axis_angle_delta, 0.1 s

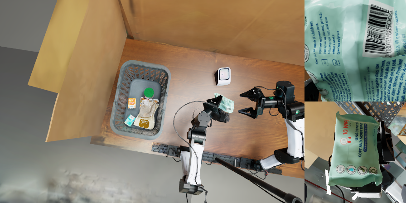R 320 57 421, -19 95 -24, -70 -30 -65, 95. L 320 143 370, 77 -62 -13, -51 -49 -71, 65. Camera 129 475 1315, 14 2 -99, 16 -99 0

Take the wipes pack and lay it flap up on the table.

right position: -0.3 0.3 0.4; rotation: 0.47 0.10 0.88 1.4; gripper: 9.4
left position: -0.4 0.1 1.3; rotation: -0.20 -0.88 0.44 3.6; gripper: 6.1
